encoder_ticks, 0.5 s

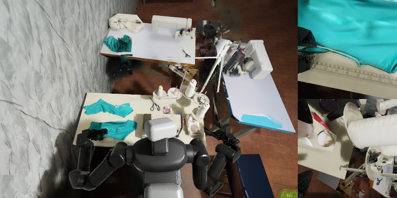R joints 31 -7 -59 -139 -3 44 78, 272 -435 190, 76 34 -56, 39 -92 -3, 92. L joints 45 44 36 -112 -26 -1 -77, 225 486 20, 10 -16 -98, -99 -13 -8, 9. Camera -128 49 1408, 47 0 -88, -2 -100 -1
2402,1972,1374,465,2020,2544,2938,92,2558,2543,2457,771,1747,2036,1177,9

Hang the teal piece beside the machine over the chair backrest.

2402,1972,1374,465,2020,2544,2938,92,2570,2565,2612,695,1882,2060,1000,0
